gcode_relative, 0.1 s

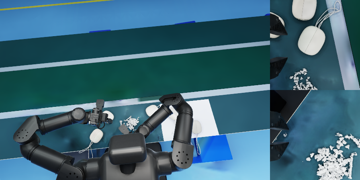R 138 -36 34, 0 -1 -100, 60 -80 1, 28. L 287 163 128, 0 0 -100, -20 -98 0, 53. Camera 51 -48 1270, 37 -2 -93, -11 -99 -2

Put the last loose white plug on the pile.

T1 G91 G1 X-1.5 Y-0.2 Z-0.4 A0.0 B0.2 C-0.1 S28.2
T2 G91 G1 X0.0 Y0.0 Z0.0 A0.0 B0.0 C0.0 S53.4
